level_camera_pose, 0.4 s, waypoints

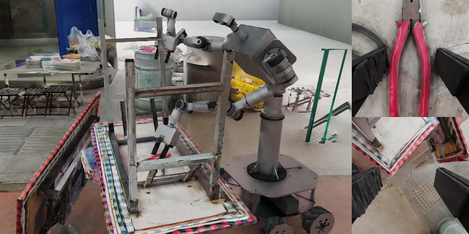R -97 437 2308, -29 95 -9, -83 -20 51, 72. L -95 840 1706, -40 86 -32, -62 0 78, 64. Camera 1430, 0 34 94, 100 0 0
R476609827471595491417480551072 L476710676460586468438500578064

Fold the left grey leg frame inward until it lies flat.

L476702677457586473438494578061
